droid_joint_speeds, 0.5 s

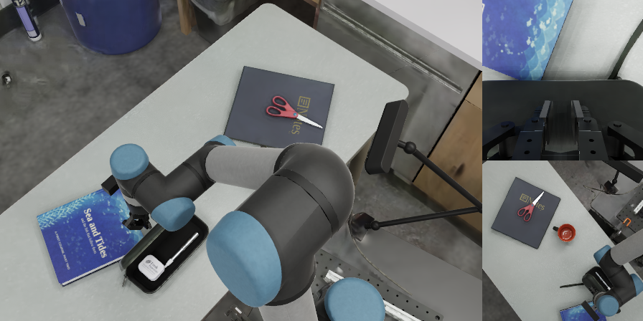R joints -194 -73 120 -137 -90 -5, 511 11 132, 0 0 -100, -15 -99 0, 18. Camera 51 342 1304, 26 -43 -86, -85 -52 0

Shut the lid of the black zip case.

[-0.01, -0.06, 0.15, -0.09, 0.00, -0.01, 0.79]
